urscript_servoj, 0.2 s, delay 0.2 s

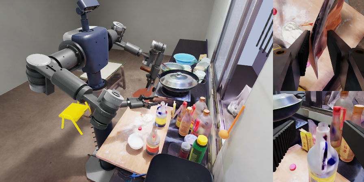R joints -21 82 -30 -111 -30 72 109, 467 5 271, 74 65 -17, 65 -76 -1, 61. L joints 25 78 -33 -95 -84 108 69, 371 159 257, -25 -23 -94, -56 83 -5, 22. Camera 628 -815 920, -28 78 -56, 94 34 0
servoj([-0.3692, 1.4354, -0.5310, -1.9396, -0.5187, 1.2593, 1.9029]) # right
rq_move(48) # right
servoj([0.4362, 1.3606, -0.5739, -1.6614, -1.4679, 1.8889, 1.2072]) # left
rq_move(178) # left

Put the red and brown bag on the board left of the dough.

rq_move(44) # right
servoj([0.4762, 1.3659, -0.5802, -1.7038, -1.4514, 1.8983, 1.2208]) # left
rq_move(255) # left
